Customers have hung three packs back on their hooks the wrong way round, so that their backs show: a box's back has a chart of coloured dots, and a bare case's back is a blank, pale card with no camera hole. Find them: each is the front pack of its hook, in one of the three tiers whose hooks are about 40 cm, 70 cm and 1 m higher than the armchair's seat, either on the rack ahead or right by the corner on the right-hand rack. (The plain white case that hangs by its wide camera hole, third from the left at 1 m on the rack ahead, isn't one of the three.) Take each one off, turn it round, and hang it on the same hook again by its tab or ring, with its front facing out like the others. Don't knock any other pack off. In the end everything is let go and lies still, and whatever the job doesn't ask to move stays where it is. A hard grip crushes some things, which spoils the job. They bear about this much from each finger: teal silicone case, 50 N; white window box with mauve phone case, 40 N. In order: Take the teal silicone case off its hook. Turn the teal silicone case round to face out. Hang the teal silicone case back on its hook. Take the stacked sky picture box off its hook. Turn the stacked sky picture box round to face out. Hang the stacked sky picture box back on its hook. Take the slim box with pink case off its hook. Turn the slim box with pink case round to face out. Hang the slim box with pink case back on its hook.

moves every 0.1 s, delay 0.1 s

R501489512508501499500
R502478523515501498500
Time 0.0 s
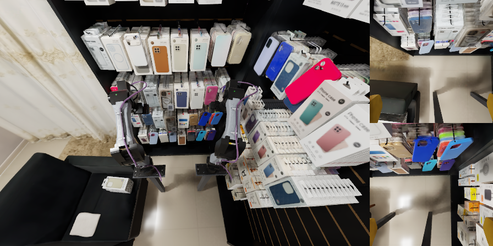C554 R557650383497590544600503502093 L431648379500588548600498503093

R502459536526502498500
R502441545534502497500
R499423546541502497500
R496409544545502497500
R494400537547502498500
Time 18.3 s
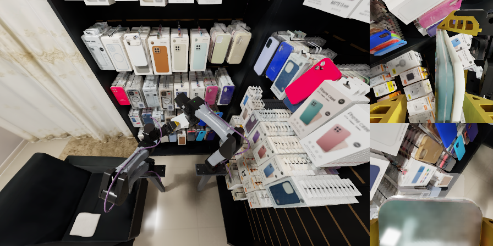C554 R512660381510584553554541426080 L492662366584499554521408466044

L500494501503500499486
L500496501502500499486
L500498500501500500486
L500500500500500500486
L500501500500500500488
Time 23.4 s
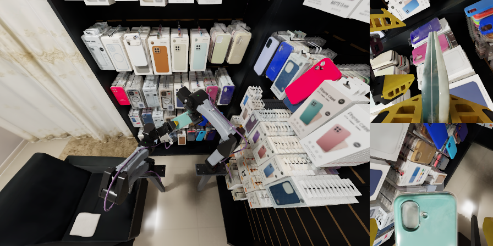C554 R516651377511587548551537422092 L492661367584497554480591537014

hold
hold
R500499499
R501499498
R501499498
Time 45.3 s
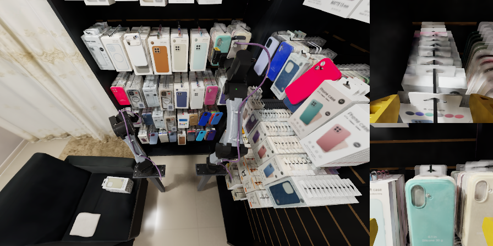C554 R550565406496476597600500504092 L391703425491529595600499509060

L498504513
L498506514
L499508513
L499508513
L499506512
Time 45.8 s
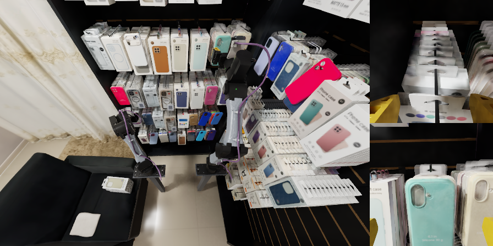C554 R550565406496476597600500504092 L391704426491530595600499510060

L498503512
L498502511
L499500511503500500500
L499500511503500500500
L498501511503500500500
L499501509
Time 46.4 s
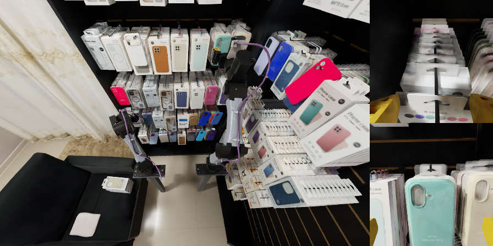C554 R550565406496476597600500504092 L391705427491530595600499509060

L499500505
L499498502
L499498501
hold
hold
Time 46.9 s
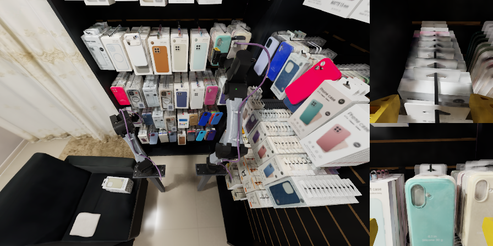C554 R550565406496476597600500504092 L391705429491528596600499510060

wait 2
L499500500500500500494
L499500500500500500494
L500501500500500500488
L501503499499500500488
L501503498499500500490
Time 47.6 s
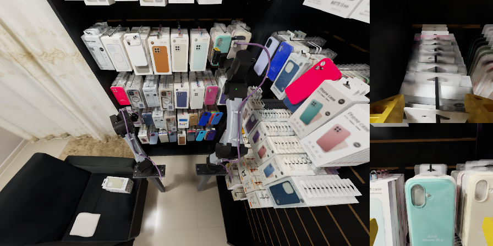C554 R550565406496476597600500504092 L390704430491527596600499510049

L501504498499500500492
L501504498499500500494
L501504498499500500494
L501501498498500499504
L501498498
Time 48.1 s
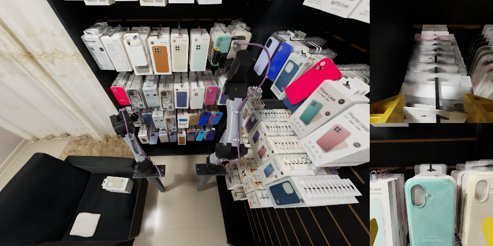C554 R550565406496476597600500504092 L390704430491527596600499510049

L502494497
L502490495
L501489491499501499500
L501487487
L503486482
L502485476
L502485479
L504485485
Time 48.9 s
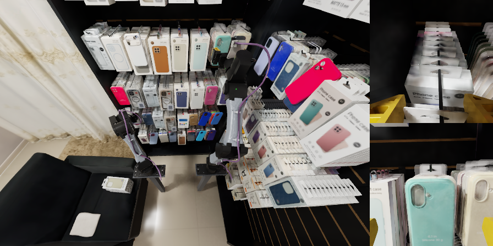C554 R550565406496476597600500504092 L390704426489528595599498511049

L506486489501503501500
L505485488501503501500
L506484486501503501500
L506484484501504502500
L506487479501503501500
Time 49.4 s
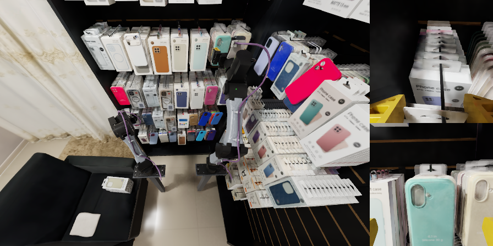C554 R550565406496476597600500504092 L390703422489528595599498512049

L505490475
L504492478
L504494480
L504493481
L503493481
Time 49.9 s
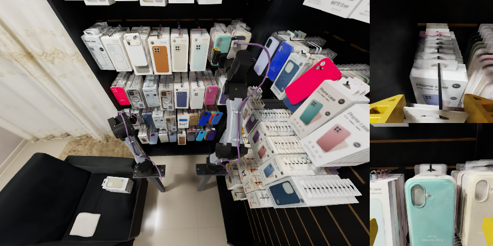C554 R550565406496476597600500504092 L390701421490527596599499511049

L503493481
L503494481
L504494481
L503494481
L503494481
L503494481
L503494481
L503494481
L503494482
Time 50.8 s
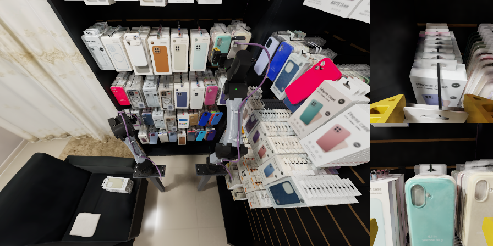C554 R550565406496476597600500504092 L391701420490527596599499511049

L502494482
L502494483
L502491487
L507486498501504502500
L508488503502504502500
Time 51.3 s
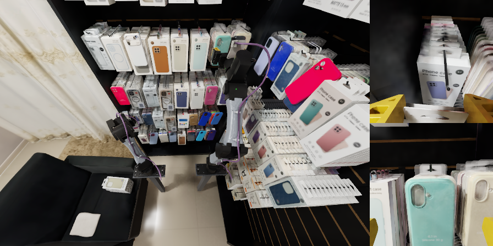C554 R550565406496476597600500504092 L389702415489529595599497512049

L506495502
L503501502
L501502501
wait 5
R494509495498495503500 L503505490497499497500
R489518491496491507500 L506508479494498494500
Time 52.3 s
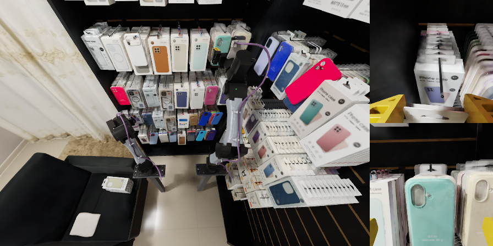C554 R550565407496477597600500504092 L390700415491527596599499510049

R482532482493486511500 L517508462486495488500
R476533468493482515500 L527502453481492483500
R471536455492478518500 L537492449476487478500
R467538450492476520500 L544492449471483474500
R467544451490474521494 L550496454468481471500
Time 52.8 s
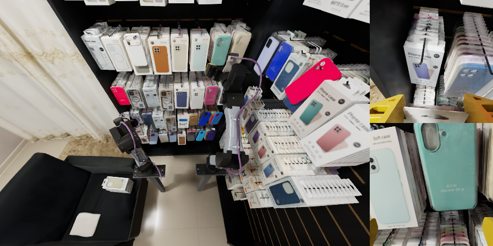C554 R544586402482492598597517519092 L400695402491541591598488515049

R466549455488474522494 L552501456465480469500
R467551459488474522495 L548497462465479470500
R466550459488474522500 L545488465466478472500
R467548458489474521500 L546484467467478474500
R467545457490474521500 L546482467467478474500
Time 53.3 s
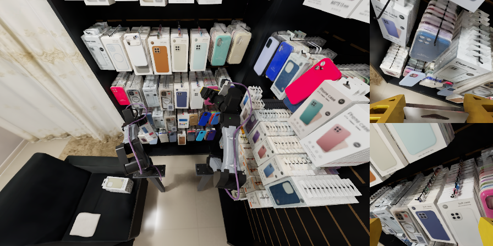C554 R533613388456505590580549536084 L423685394499569573589467533049

R467544457490474521500 L546482468467478475500
R468544457490474521500 L546483470466478475500
R469544458490474520494 L546487472465478475500
R470544459490475520494 L547487473464479476500
R471543461491476519500 L546485475466480478500
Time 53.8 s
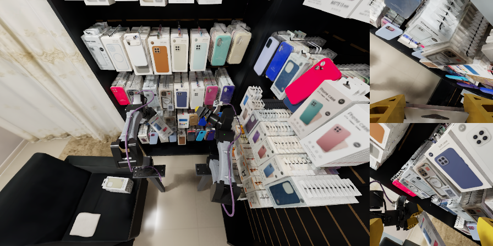C554 R522639374432506573551575542080 L445672390514586550571456556049

R472543462491477518500 L546483478468482478500
R476533467494480515500 L540486480472485481500
R479526471495482513500 L533489482476488484500
R484516478498487509500 L524493485480491488500
R487513481499489507500 L519495489484493491500
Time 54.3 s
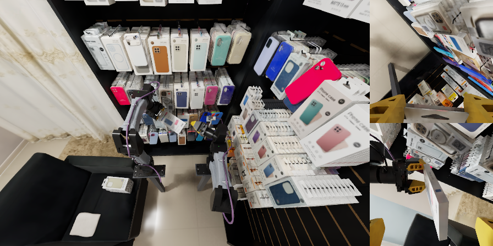C554 R514661364417500556524590535079 L462663388528591531553459574049

R491503487502493504500 L511498490487495494500
R495496491503495502500 L506501490489496497500
R497490493505497501500 L502503490491497498500
R497491494505498501500 L501503491492497499500
R498492494504498501500 L501503491492498499500
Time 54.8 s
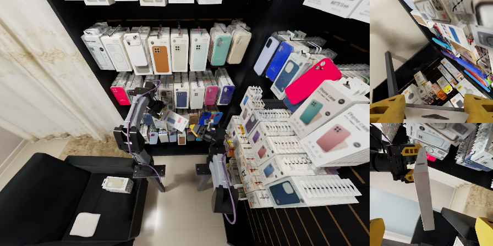C554 R511665361414498551518592534079 L465662388532591526548460578049

R498493495504498500500 L501503491492498499500
R498496496 L501502493494498499500
R499498497 L501502494495499500500
R499498498 L500501496
L500500498
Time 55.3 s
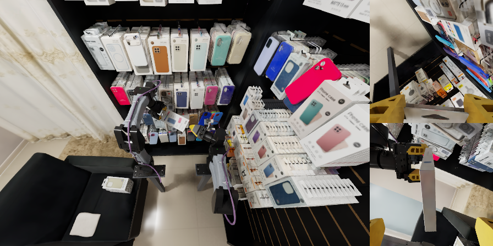C554 R511663360413496549517591537079 L465662386533592522546464581049

hold
hold
hold
hold
R497498506501503500500
R494496512502505500500
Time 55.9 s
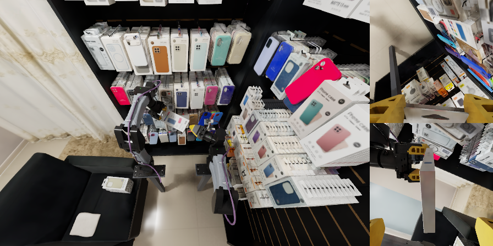C554 R511663359413496549517591538079 L465662385532592521546466582049

R486494516502506500500
R482493523503508500500
R480492523503508500500
R482488523505508501500
R488485522506508501500
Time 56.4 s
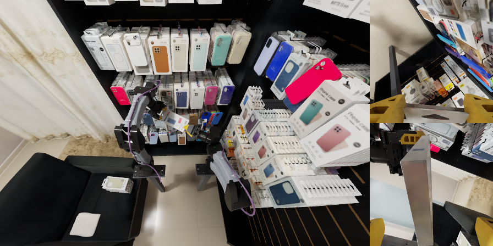C554 R501666361410499544515593534079 L465662385532592521546466582049

R491483519507507501500
R494483516507506501494
R494484512506505501494
R497486511506505501488
R500486510506505501488
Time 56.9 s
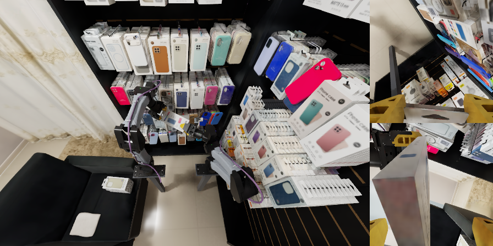C554 R496666363411499545516593533071 L465662385532592521546466582049

R502486510506505501488
R502486509506504501488
R502487509505504500488
R502487509505504500488
R502489507504503500488
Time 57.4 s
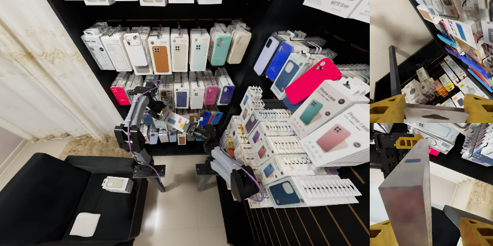C554 R496665365412498547517592535048 L465662385532592521546466582049

R502494505502502500488
R501499503501501500488
R500500501500501500488
R500500500500500500488
R501499500500500500488
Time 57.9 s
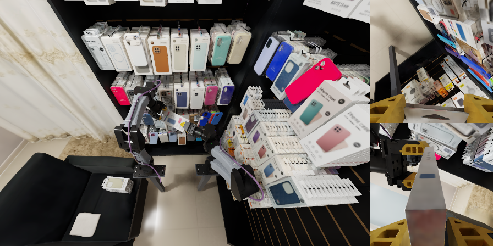C554 R496663366413497548517591537025 L465662385532592521546466582049

R501499500500500500488
R499499498500499500491
R499500498500499500494
R499500499500499500495
R500500499499500500495
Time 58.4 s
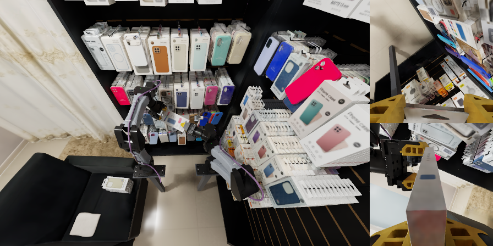C554 R496663366413497549518591537015 L465662385532592521546466582049

R500500499500500501504
hold
R500502501
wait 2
L500500500500500500526
L500500500500500500526
L500501500500500500517
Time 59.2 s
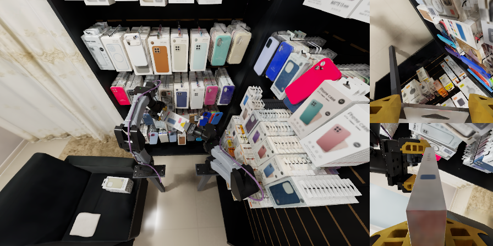C554 R496663366413497549517591538015 L465662385532592521546466582066

hold
hold
R500502500
R500503500 L496495496499502499500
R500503500 L493489492498504497500
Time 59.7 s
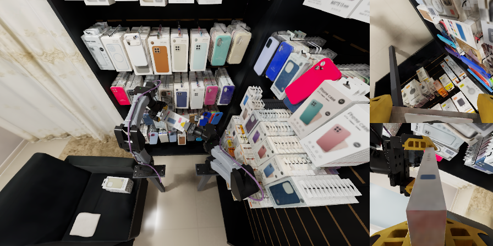C554 R496662366413495549517591538015 L465662385532592521546465582074

R501503500 L490480491500506494500
R501504500 L487474489500507492500
R500504500515501490500 L488477491501506492500
R500504500532501481500 L491481493501505492500
R500503500552503471500 L497491494499504494500
